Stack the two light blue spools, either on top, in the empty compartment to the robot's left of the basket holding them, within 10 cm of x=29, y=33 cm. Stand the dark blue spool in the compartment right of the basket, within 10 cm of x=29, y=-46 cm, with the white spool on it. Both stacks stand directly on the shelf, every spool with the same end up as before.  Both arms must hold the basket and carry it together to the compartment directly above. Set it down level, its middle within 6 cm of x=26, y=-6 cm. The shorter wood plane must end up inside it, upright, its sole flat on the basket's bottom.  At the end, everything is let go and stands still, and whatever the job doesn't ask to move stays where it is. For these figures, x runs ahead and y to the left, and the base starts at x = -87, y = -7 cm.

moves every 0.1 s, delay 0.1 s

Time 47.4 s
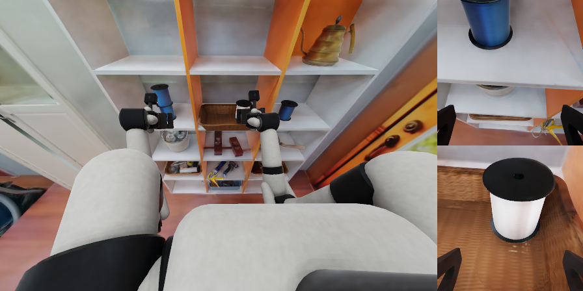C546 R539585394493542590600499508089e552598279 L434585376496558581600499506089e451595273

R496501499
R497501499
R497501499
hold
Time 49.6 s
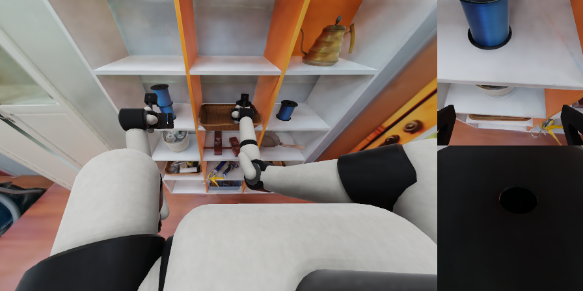C546 R539602420515551585599499483089e533577297 L434584376496558581600499506089e451595273

R501499502501500500471
R501498501501500501483
R501498501500500501483
R501498501500500500483
hold
R502498501
R501498500
hold
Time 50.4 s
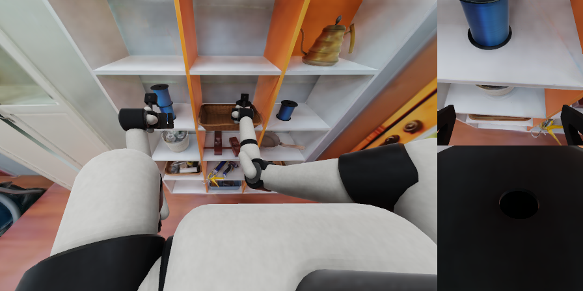C546 R539602421515551585599499483078e533577297 L434584376496558581600499506089e451595273

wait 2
R500487499
R500476497
R500460495
R499454492
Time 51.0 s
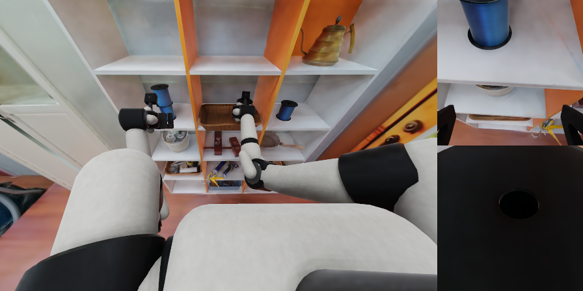C546 R540595420515551584599499483078e533577297 L434584376496558581600499506089e451595273

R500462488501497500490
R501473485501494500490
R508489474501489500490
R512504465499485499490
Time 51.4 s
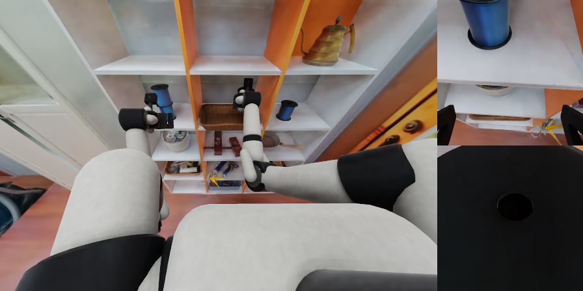C546 R538580415508549587600501491070e536579295 L434584376496558581600499506089e451595273

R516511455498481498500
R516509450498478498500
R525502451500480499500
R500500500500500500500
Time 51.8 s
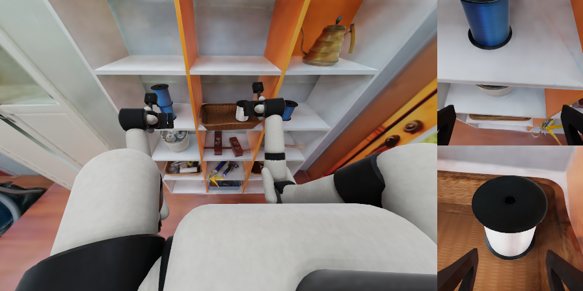C546 R544580395479548585597501524059e553592287 L434584376496558581600499506089e451595273

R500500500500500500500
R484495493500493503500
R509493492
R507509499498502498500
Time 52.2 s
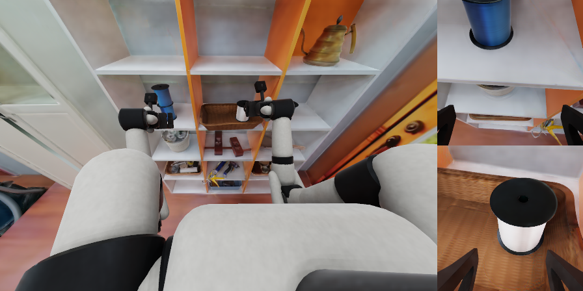C546 R543578396477547585597503525059e557594285 L434584376496558581600499506089e451595273

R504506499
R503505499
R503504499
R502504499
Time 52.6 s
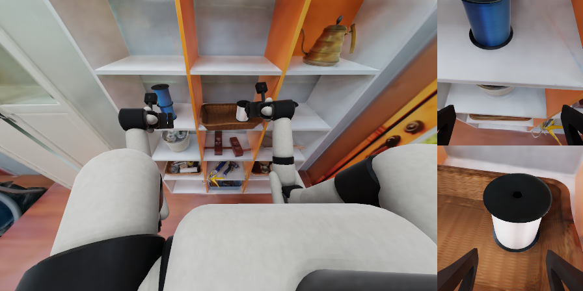C546 R543579396478547585597502524059e558594285 L434584376496558581600499506089e451595273

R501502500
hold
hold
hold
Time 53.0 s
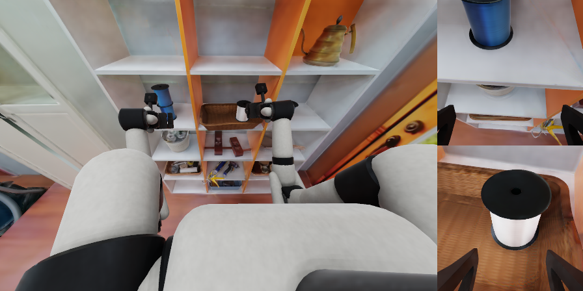C546 R544579396479548585597502524059e558594285 L434584376496558581600499506089e451595273

hold
R500499500500500500531
R500499500500500500531
R500499500500500500519
hold
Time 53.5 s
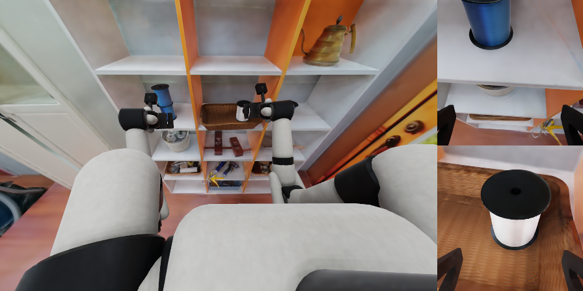C546 R544579396479548585597501524088e558594285 L434584376496558581600499506089e451595273

hold
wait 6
R497499503498505500500
R494500506496511500500
R485497510494516500500
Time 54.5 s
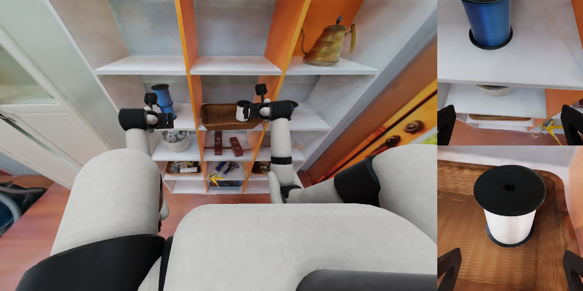C546 R544582396487552584599501515089e552592286 L434584376496558581600499506089e451595273

R483493513493520500500
R483494514494519501500
R485497513495517501500
R491505516499511501500
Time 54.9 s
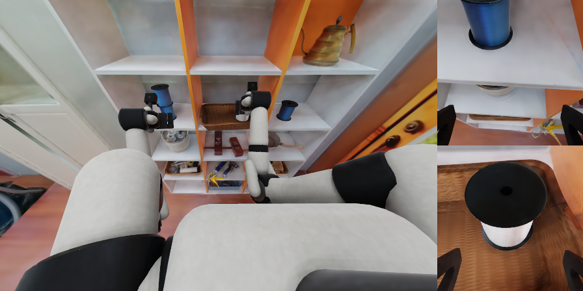C545 R538585404511560579599498488089e534588294 L433588379496558581600499506089e450599275

R496513519502506501500
R504524522503503500500
R505530524504501500500
R504526522505500500500
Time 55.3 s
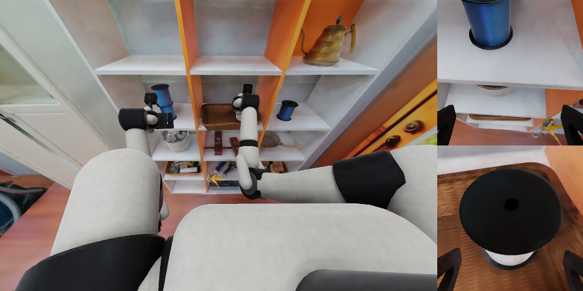C546 R539591409516557581598498482089e530581293 L434584376496558581600499506089e451595273

R501519519505499500500
R499514517504498501500
R500513516504499501500
R501509513504499501500
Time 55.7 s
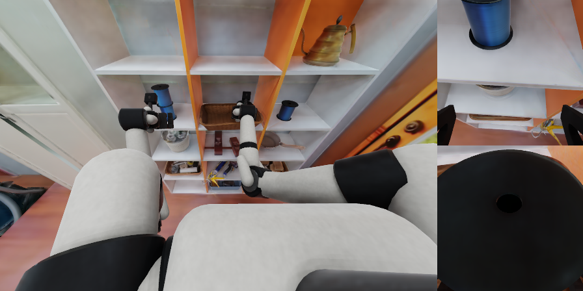C546 R540599416516552584598498482089e531580294 L434584376496558581600499506089e451595273

R500507510503499501500
R500504508
R499502506
R499499504501499502471
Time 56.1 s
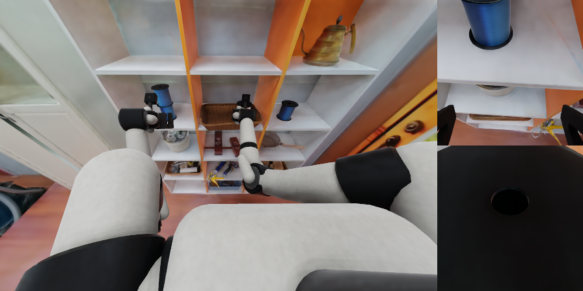C546 R540602418516551585598498482089e532579295 L434584376496558581600499506089e451595273

R499497502501500502471
R499498502501500501483
R499498502501500501483
R500498501501500501483
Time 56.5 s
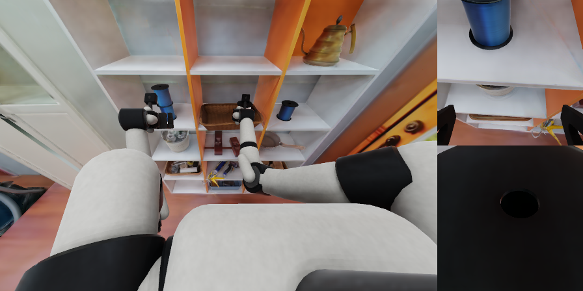C546 R540602419516550585598498483078e532579295 L434584376496558581600499506089e451595273

R500498501
hold
hold
hold
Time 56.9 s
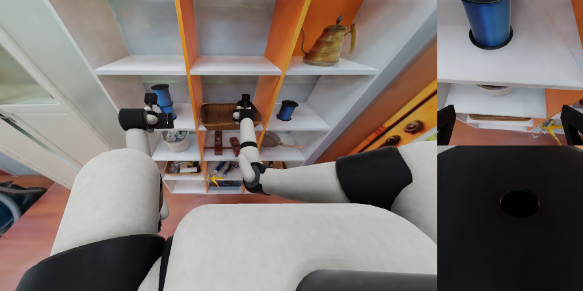C546 R540602419516550585598499483078e532579295 L434584376496558581600499506089e451595273

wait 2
R500491499
R500483497
R500470496
R498462496
R498461493501498500490
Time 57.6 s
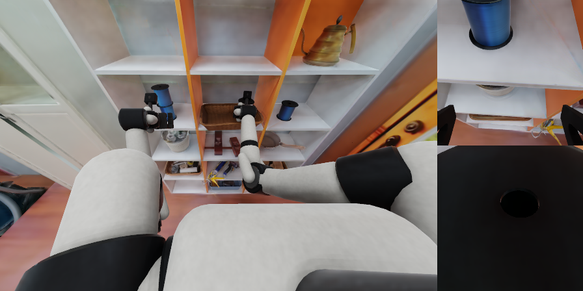C546 R541596418516551585598499482078e532579295 L434584376496558581600499506089e451595273

R499460491
R502472485501493499490
R505487479500488499490
R509499466500482499490
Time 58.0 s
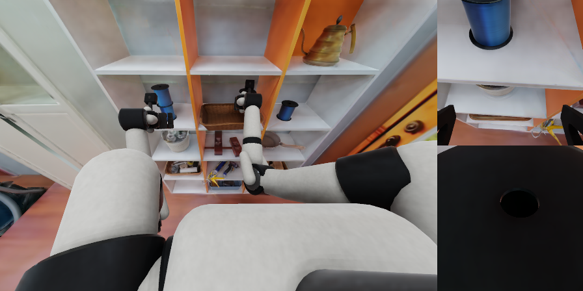C546 R541580412507549587600501492078e537583293 L434584376496558581600499506089e451595273

R509506456499477499490
R513504455499477498490
R516503458499479497490
R526496460502483499490
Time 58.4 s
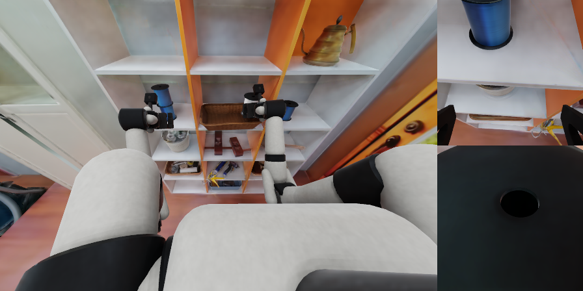C546 R544582397482550585598501520078e554593285 L434584376496558581600499506089e451595273

R538492461503488500490
R540495467502491499490
R531496472502490500490
R534495481502493500490
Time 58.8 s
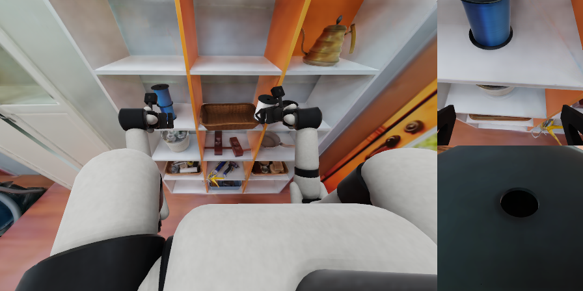C546 R559578383465546582592501539078e574597275 L434584376496558581600499506089e451595273

R539493487503496500490
R539495499503505500490
R539495507503513500490e500499500
R539497518503517501490e492498509
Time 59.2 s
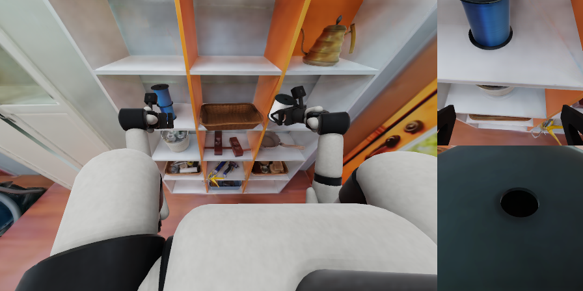C545 R574579384470542586594499533078e578601274 L433588379496558581600499506089e450599275

R545496524503519501490
R543494532504519501490
R542493536504519500490
R533495541500515500490
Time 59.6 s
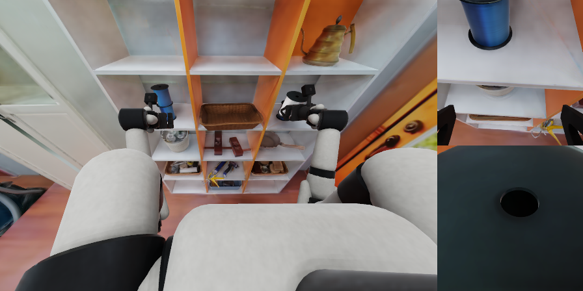C545 R592580395493539592600500508078e574598282 L433588379496558581600499506089e450599275

R524494543498510500490
R516490538499506500490
R512490530499505499490
R509493525499505499490
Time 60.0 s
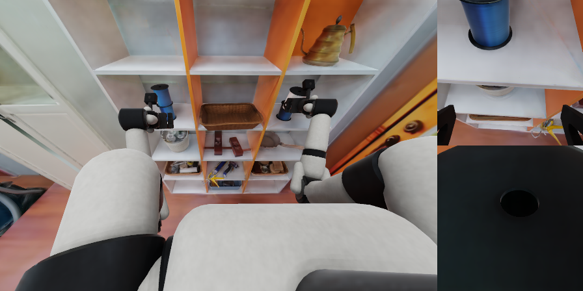C545 R600580410502542591600501497078e571590293 L433588379496558581600499506089e450599275

R508495523499505499490
R509495522499504499490
R509494523499504499490
R509493523499504499490
